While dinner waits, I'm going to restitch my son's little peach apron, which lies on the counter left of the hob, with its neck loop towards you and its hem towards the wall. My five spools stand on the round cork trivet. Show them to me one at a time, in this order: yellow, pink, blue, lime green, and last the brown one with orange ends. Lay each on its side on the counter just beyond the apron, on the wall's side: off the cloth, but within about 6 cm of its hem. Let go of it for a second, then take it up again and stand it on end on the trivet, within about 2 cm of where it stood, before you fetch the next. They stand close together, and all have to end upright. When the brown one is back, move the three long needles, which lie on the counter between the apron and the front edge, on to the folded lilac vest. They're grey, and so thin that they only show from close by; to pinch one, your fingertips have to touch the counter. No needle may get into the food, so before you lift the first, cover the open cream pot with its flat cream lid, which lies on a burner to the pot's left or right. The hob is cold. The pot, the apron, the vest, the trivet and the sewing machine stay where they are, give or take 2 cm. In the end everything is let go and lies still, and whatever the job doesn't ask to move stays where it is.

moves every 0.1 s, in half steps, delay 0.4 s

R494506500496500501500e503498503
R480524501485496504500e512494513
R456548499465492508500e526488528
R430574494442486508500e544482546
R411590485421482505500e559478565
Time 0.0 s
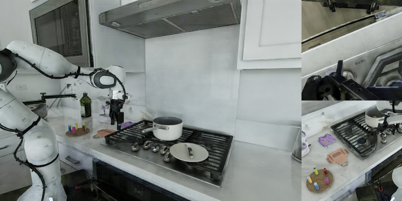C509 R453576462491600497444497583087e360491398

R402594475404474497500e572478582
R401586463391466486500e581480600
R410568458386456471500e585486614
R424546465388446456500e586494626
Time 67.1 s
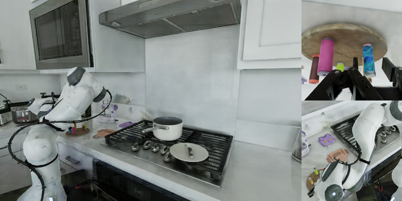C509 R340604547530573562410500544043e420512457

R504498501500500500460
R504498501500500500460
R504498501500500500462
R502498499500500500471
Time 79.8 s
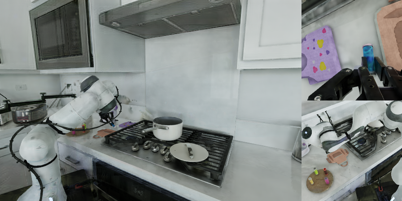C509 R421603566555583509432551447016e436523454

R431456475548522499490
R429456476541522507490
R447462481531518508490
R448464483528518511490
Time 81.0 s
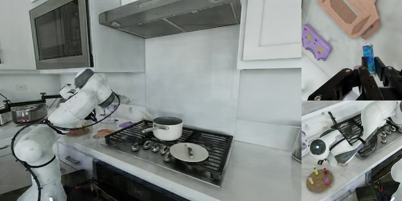C509 R387591558546579539413549503016e435515444

R419474483519516516490
R432476485515514510490
R430478486515514510490
R427478485515514510490
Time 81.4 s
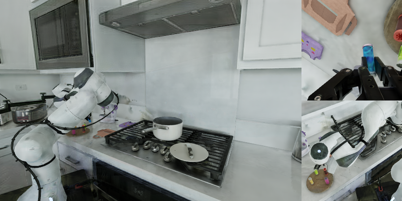C509 R375588555542580544409540513016e434514445

R419474485515516510490
R432476487512512507490
R430488488514514506490
R430498488517514508490
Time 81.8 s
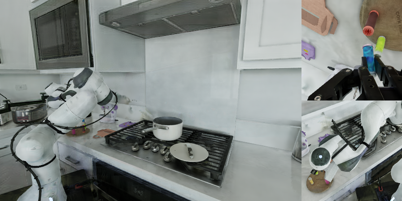C509 R363585552537579548407530521016e432514447

R422506486517516510490
R442504493514512505490
R463524500513512503490
R484538509513512503490
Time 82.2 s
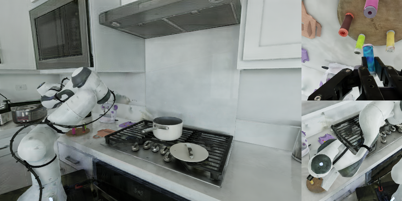C509 R351584549533579552406521528016e428512449

R493546512513510503490
R495544514515508502490
R495534514513508501490
R497520513512506499490
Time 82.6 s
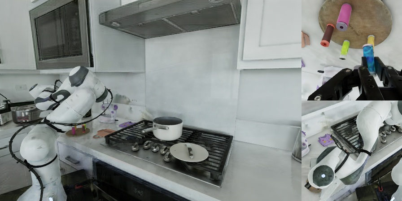C509 R342588546531578554407513534016e425511452

R498514515512506499490
R500510516515506500490
R502510516515506500490
R502512516515506500490
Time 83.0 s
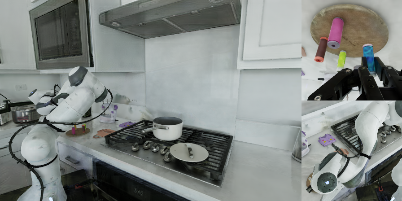C509 R341595546530578555408508538016e424512454

R502512516515506500490
R502510516515506500490
R502504516512504499490
R502498516510504497490
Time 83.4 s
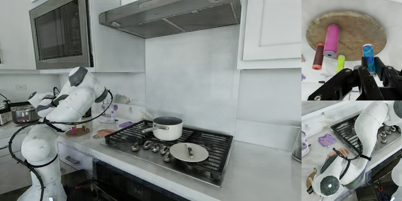C509 R340598546529576558409503541016e424512454

R504494515507502496490
R504492515507502494490
R505492517507500494490
R505492517506500492490
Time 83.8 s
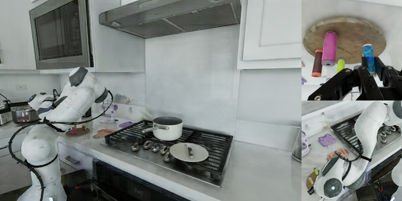C509 R340600546528575560410499543016e424512455

R504492515506500492490
R501492512505500495490
R501492510
R500494506
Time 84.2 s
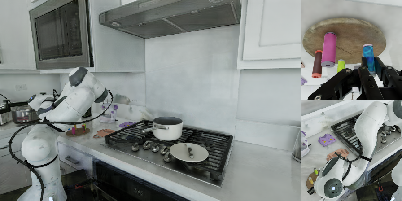C509 R340600546528575560410499543016e423512454

R501498504
hold
hold
R499504498
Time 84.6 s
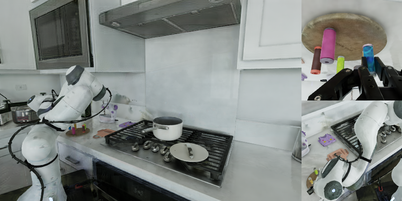C509 R341599548530572562410500543016e421510454

R497504497
R497502497
R497502497
R497502497
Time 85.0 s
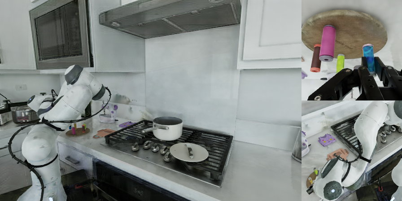C509 R341599548530572562410500543016e420509454

R497502497
R497502497
hold
hold
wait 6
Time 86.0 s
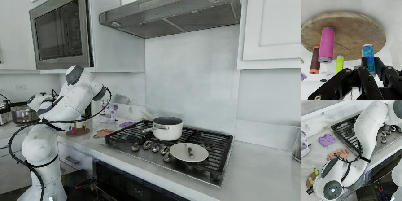C509 R340599548530573562410500543016e421510454

R504508499
R504514499
R503518497
R501522498
R500522500
R500520500
R501516502
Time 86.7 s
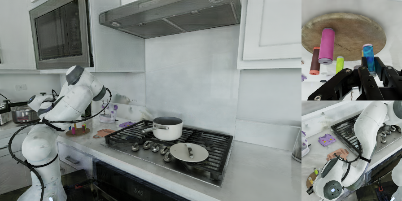C509 R341600548530573561410500544016e421510454

R499514502
R499512502
R499510502
R498506501
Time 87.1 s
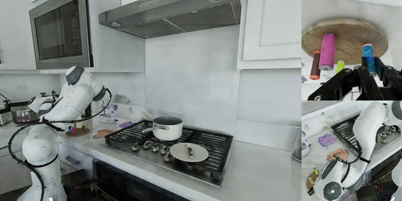C509 R341603547530574561410501543016e420510455

R498504501
R498504501
R498504501
R498504501
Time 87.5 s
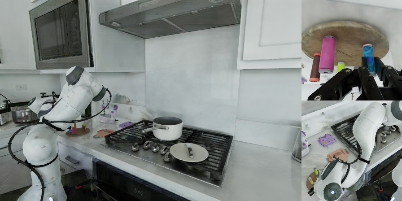C509 R341604548531573561410502544016e420511456

hold
hold
hold
hold
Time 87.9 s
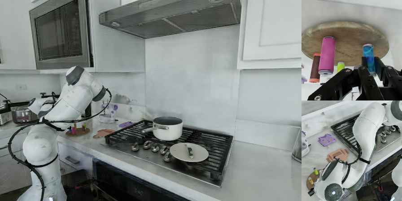C509 R341604548530573562410501544016e420511456

hold
hold
R501500502500500500527
R501500502500500500527
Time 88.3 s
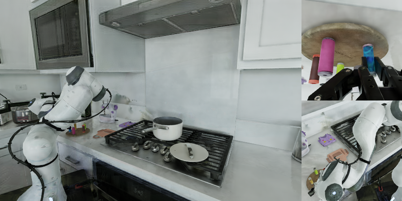C509 R341604548530573562410500543016e420511456

R501500502500500500526
R501498502500500500517
R500498500500500500508
hold
hold
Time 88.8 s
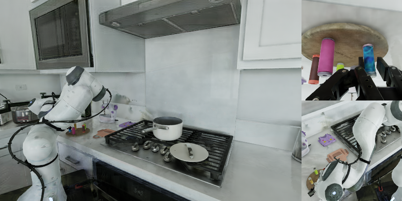C509 R341604548530573562410500543034e420511456

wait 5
R496478486
R491458474500496500500
R499440465498488499500
R513432455495480497500
R539440462491470496500
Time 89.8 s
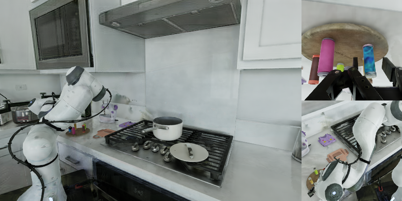C509 R340604548530573562410500543043e420510455

R559450474489462499500
R574466488488456501500
R581476501488452503500
R580482511491448505500
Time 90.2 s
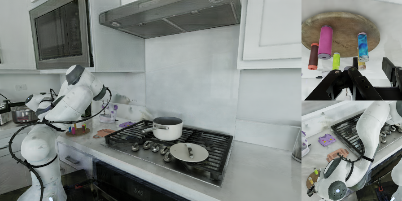C509 R339593545525571566407500536043e425510449

R575486517493448504500
R548492510495460504500
R540498510497464503500
R530500511497466503500
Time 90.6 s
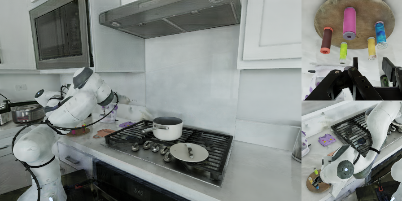C509 R350589546513574566401502516043e439516438

R530502512496466501500
R526500512498474501500
R526498512499478502500
R522498511499480502500
